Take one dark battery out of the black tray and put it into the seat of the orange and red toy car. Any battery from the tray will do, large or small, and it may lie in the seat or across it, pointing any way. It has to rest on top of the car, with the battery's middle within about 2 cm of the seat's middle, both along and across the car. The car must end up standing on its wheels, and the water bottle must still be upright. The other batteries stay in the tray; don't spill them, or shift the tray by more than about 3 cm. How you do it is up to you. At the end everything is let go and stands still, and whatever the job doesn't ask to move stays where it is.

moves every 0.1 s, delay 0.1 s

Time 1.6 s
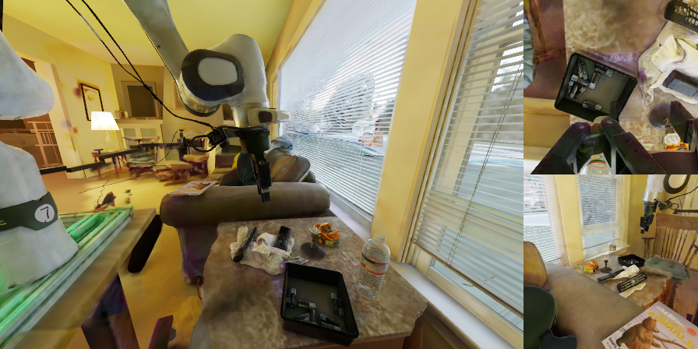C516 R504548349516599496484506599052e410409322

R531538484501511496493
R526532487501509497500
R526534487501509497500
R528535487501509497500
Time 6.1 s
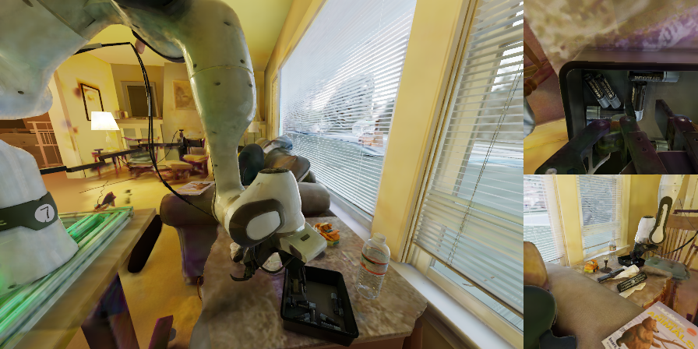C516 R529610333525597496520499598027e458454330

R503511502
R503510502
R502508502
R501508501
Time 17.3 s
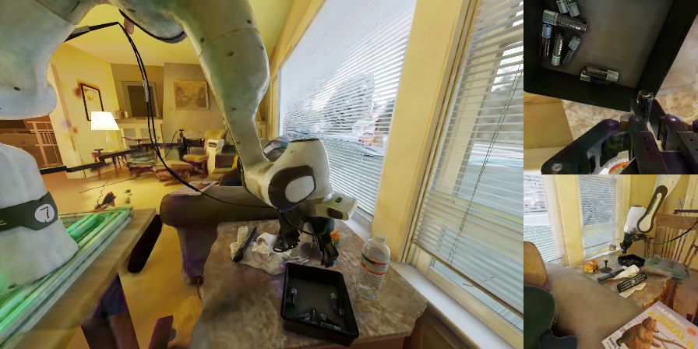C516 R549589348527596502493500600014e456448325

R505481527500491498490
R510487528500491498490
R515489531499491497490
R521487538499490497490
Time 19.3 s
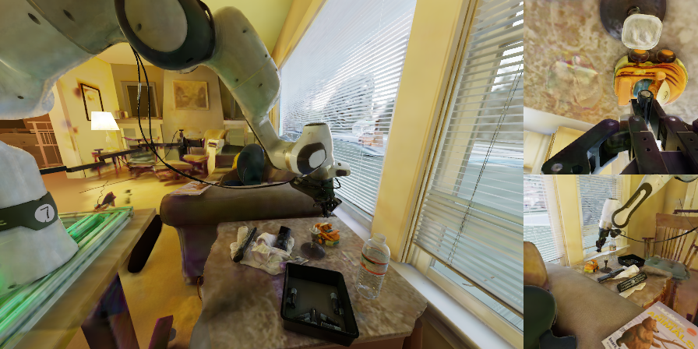C516 R565583396527595514452501588014e460464336

R516511522
R514509519
R512508518
R511507517
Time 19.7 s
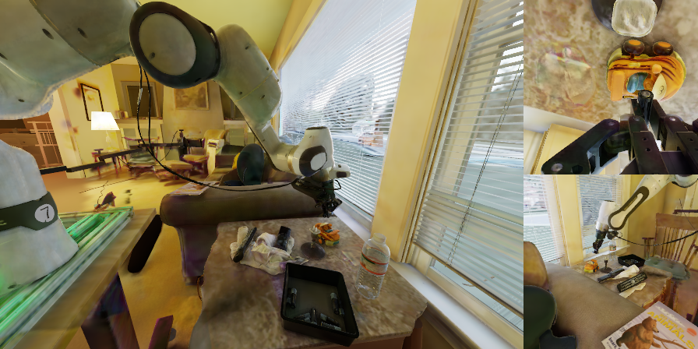C516 R568585400527595514452501588014e461470339

R511507517
R510507517
R509506515
R507505513
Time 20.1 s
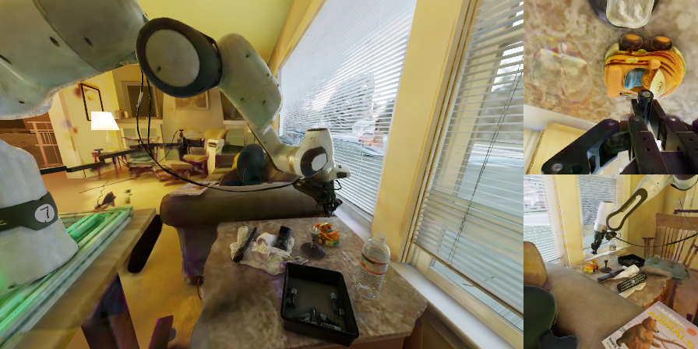C516 R569586402527595514452501588014e461473340

R506504511
R505503510
R504503509
R504503509
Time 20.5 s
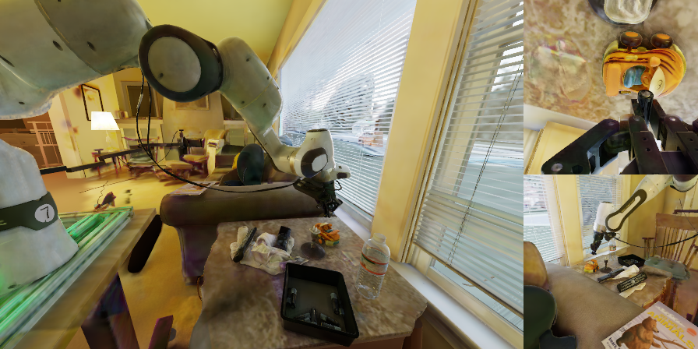C516 R570587402528595514452501588014e461474341

R503503508
R503502506
R503501502
R503500499
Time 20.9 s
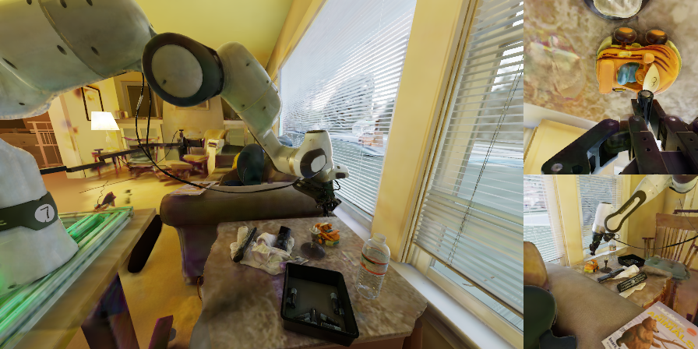C516 R570588405528595514451502587014e461476342

R502500498
R501499498
hold
hold
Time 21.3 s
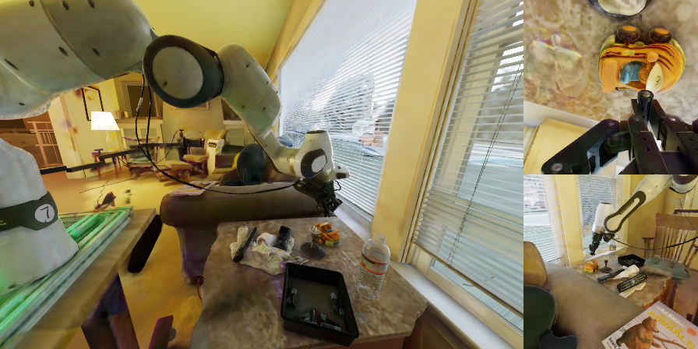C516 R571588404529595514452502588014e461476342

hold
hold
hold
hold
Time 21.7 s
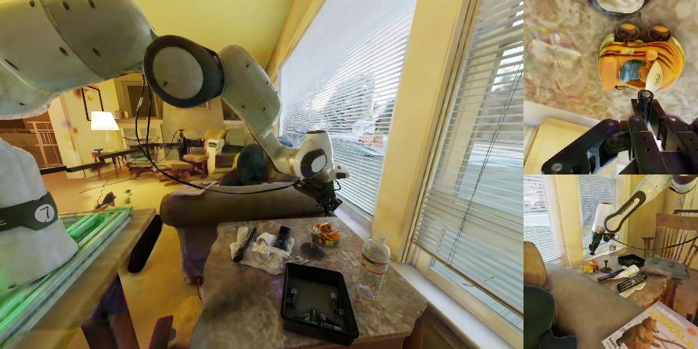C516 R571588405529595514452502588014e461476342

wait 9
R500508498
R501518497501501499490
R502525497
R503528498501502499490
R503526500
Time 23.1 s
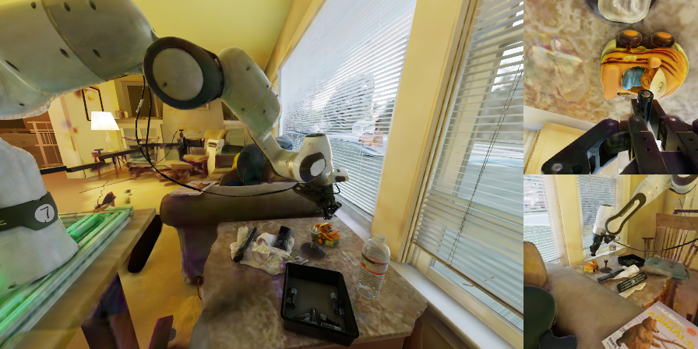C516 R570592403529595514453502588014e461478342

R505521503
R507517505
R509515505
R509511505
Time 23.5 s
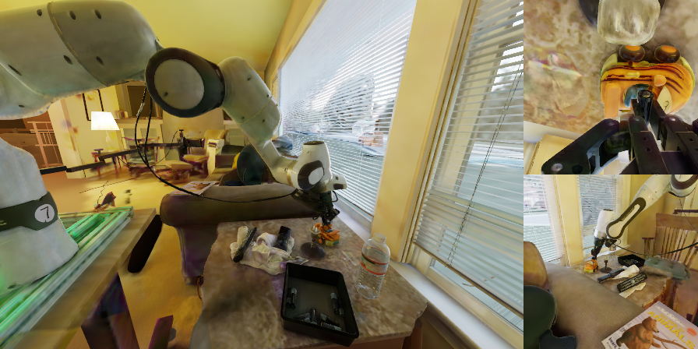C516 R569597402529595514454501589014e461481342

R509511505
R508512505
R508511504
R508512504
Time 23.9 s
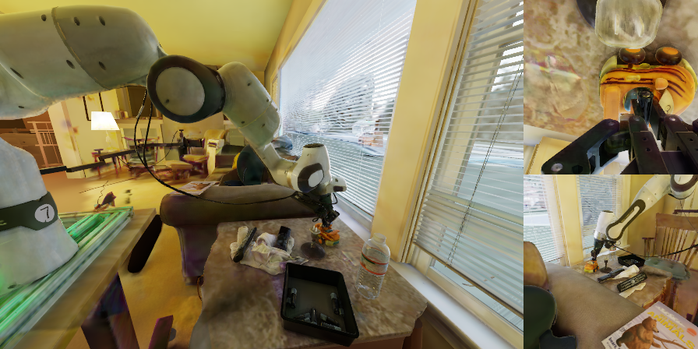C516 R569599403529595514454501589014e461483343

R508512504
R508510504
R507508504
R507506504
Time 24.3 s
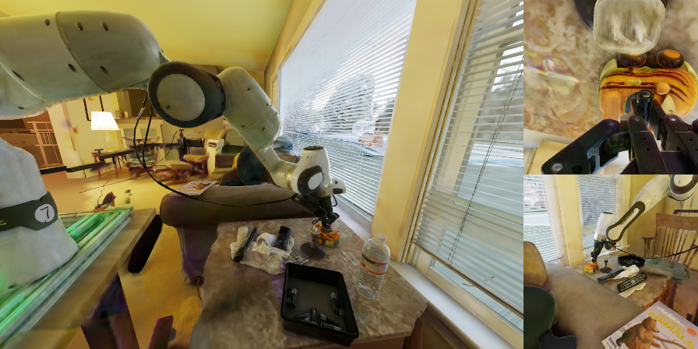C516 R569601403529595514454501589014e461485343

R507504504
R507504503
R507504503
R507504503
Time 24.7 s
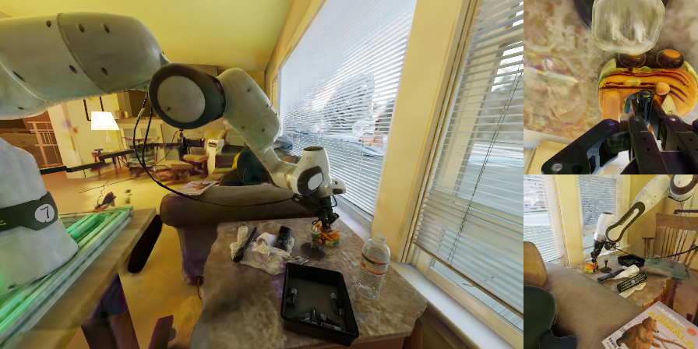C516 R569601403529595514454501589014e461486343

R506502502
R505500501
R504498500
R502498499
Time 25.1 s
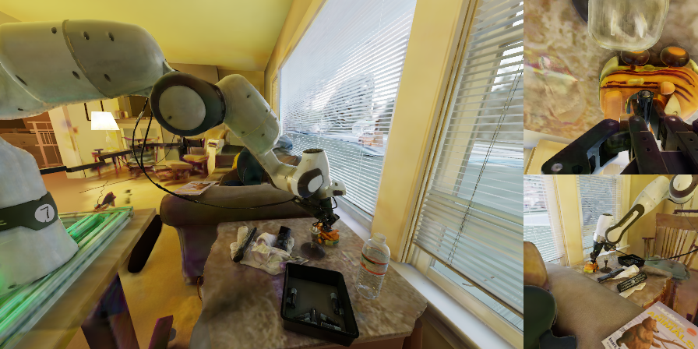C516 R571602404531594514454501589014e461489344

hold
R498499499
R497500499
R497500499
R498500499
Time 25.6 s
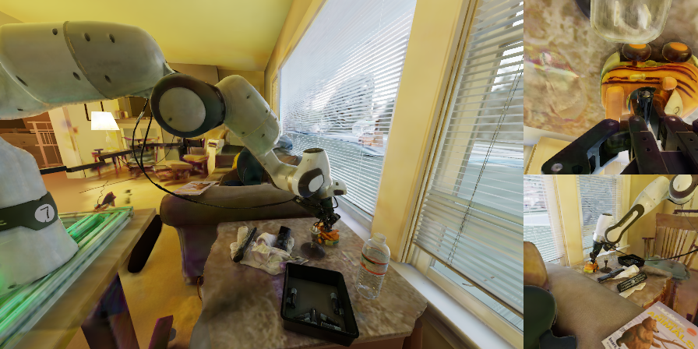C516 R572602404531594514454502589014e461489344

R498500499
hold
hold
hold
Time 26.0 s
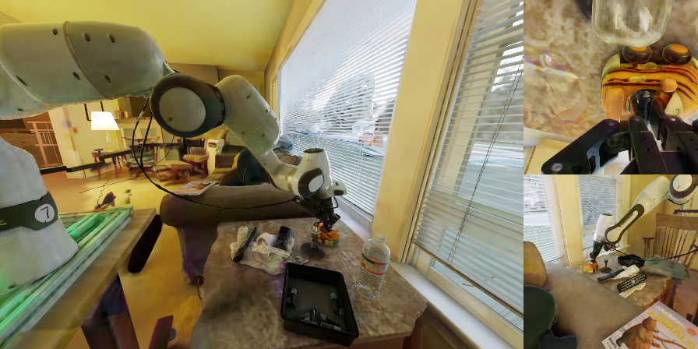C516 R571602404531594514454502589014e461489344

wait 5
R499499500500500500514
R499499500500500500507
R499499500500500500507
hold
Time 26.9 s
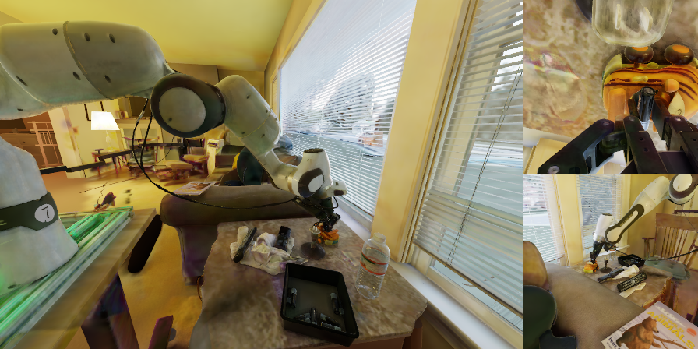C516 R571602404531594514454502589020e461489344

hold
hold
hold
hold
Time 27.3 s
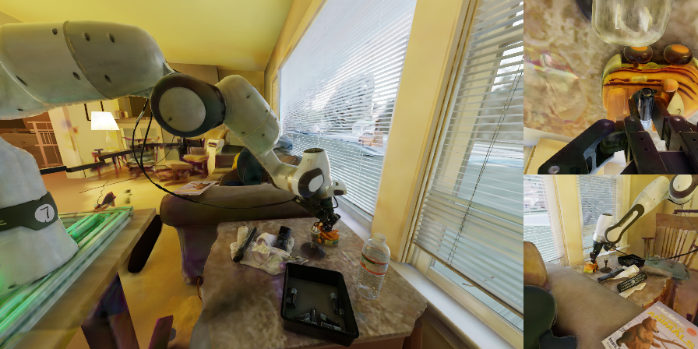C516 R571602404530594514454502589020e461489344

hold
hold
hold
R500496499
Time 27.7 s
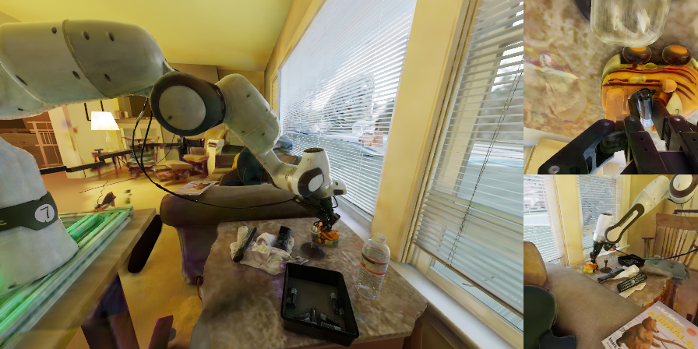C516 R571602404530594514454502589020e461488344

R500492499
R501484499
R501476499
R499466498
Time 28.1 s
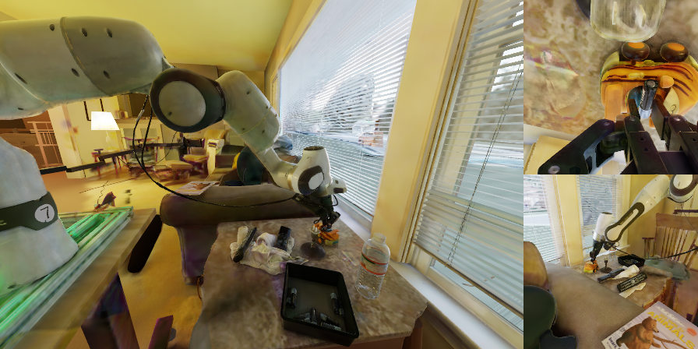C516 R571599404531594514453502588020e461485343

R496458497
R492451495501501500536
R488447494501501501536
R485453493501502501540
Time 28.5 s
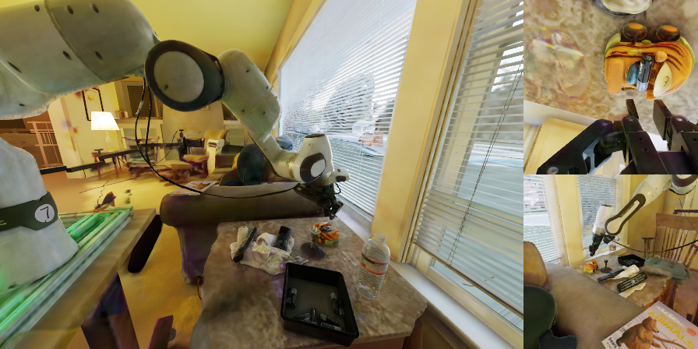C516 R572586403532594514453503588033e460475342

R483460494501502501540
R485476497501502502540
R488488499501502502536
R492497501502502501526
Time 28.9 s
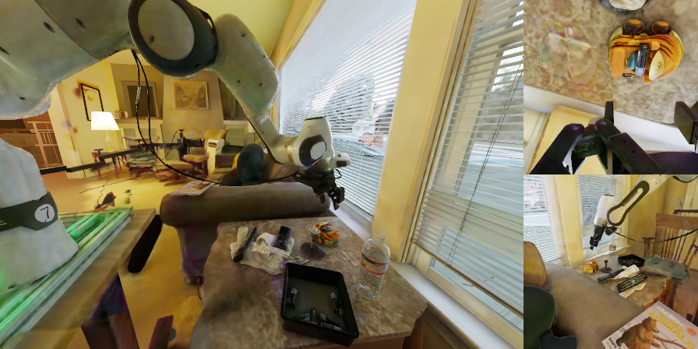C516 R569576401531594513453503588071e459464340

R495501502502502501517
R498501503502502500507
R500499504502502500500
R501498505
